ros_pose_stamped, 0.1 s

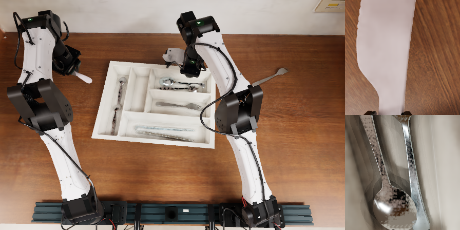R 481 -55 102, 9 5 -99, 97 -23 8, 19. L 485 380 93, 6 2 -100, 89 -45 5, 14. Camera 15 2 801, 39 1 -92, 1 -100 0
right_pose: {position: {x: 0.4805, y: -0.0554, z: 0.1024}, orientation: {x: 0.782, y: 0.621, z: 0.051, w: 0.011}}
right_gripper: {position: 0.0186}
left_pose: {position: {x: 0.4854, y: 0.3804, z: 0.0929}, orientation: {x: 0.850, y: 0.526, z: 0.033, w: 0.007}}
left_gripper: {position: 0.0142}

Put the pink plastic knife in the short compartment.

right_pose: {position: {x: 0.4875, y: -0.0957, z: 0.1301}, orientation: {x: 0.849, y: 0.524, z: 0.062, w: 0.023}}
right_gripper: {position: 0.0520}
left_pose: {position: {x: 0.4794, y: 0.3460, z: 0.1276}, orientation: {x: 0.890, y: 0.452, z: 0.060, w: 0.021}}
left_gripper: {position: 0.0000}
